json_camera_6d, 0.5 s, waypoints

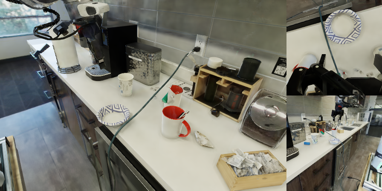R -161 -115 627, 19 83 52, -41 -42 81, 88. Camera 513, 2 -85 -53
{"arm": {"position": [-0.161, -0.115, 0.627], "rotation": [-0.893, 0.370, -0.258, -0.408, -0.416, 0.813], "gripper": 0.088}}

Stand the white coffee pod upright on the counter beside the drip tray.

{"arm": {"position": [-0.219, -0.208, 0.702], "rotation": [-0.827, 0.489, -0.275, -0.504, -0.429, 0.750], "gripper": 0.088}}
